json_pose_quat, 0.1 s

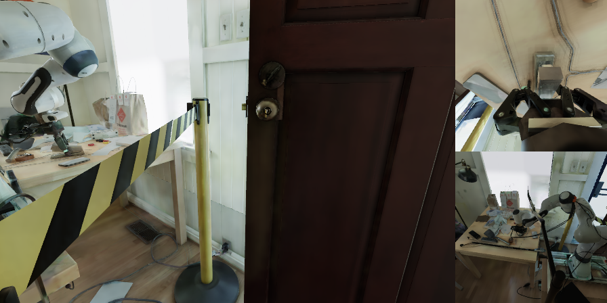R 367 551 13, 24 -9 -97, 37 93 0, 62. Camera -12 -705 325, 77 57 -28, 59 -81 -1
{"arm": {"position": [0.367, 0.551, 0.013], "rotation": [0.127, 0.186, 0.974, -0.024], "gripper": 0.062}}

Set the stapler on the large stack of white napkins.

{"arm": {"position": [0.366, 0.549, 0.014], "rotation": [0.127, 0.184, 0.974, -0.024]}}
